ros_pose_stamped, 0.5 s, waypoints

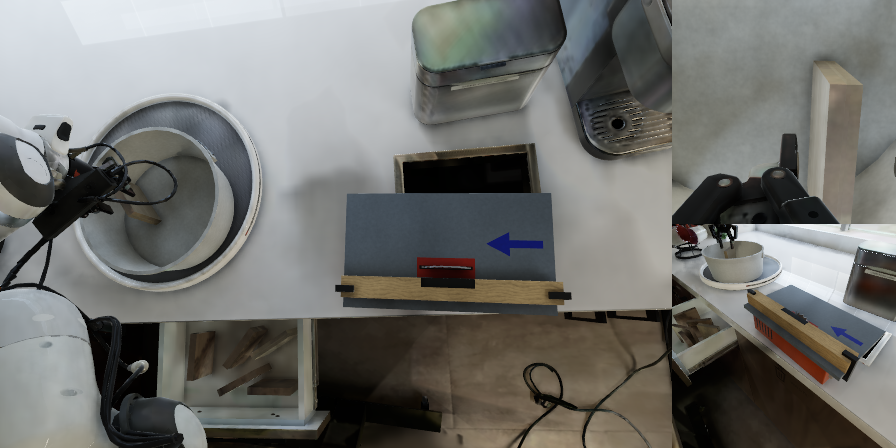R 608 401 138, -5 -5 -100, -68 73 0, 53. Camera 456 -173 881, 17 17 -97, 9 -98 -16
pose: {position: {x: 0.6079, y: 0.4010, z: 0.1384}, orientation: {x: 0.366, y: -0.930, z: 0.013, w: 0.033}}
gripper: {position: 0.0525}

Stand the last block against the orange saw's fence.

pose: {position: {x: 0.6104, y: 0.4014, z: 0.1110}, orientation: {x: 0.365, y: -0.931, z: 0.009, w: 0.024}}
gripper: {position: 0.0521}
